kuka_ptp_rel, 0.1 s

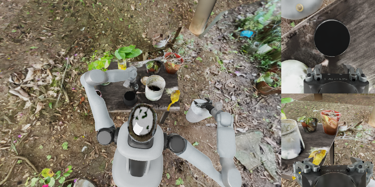R joints -130 28 103 112 64 -34 -34, 416 -452 256, 75 31 -59, 36 -93 -2, 101. L joints 119 68 -68 -90 26 -44 24, 522 123 123, 10 -5 -99, 39 92 0, 60. Camera -169 3 1377, 46 3 -89, 11 -99 2

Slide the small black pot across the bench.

L: PTP_REL {A1 1.29, A2 0.23, A3 0.07, A4 0.38, A5 0.88, A6 1.14, A7 -0.32}
L: GRIP(60.3)
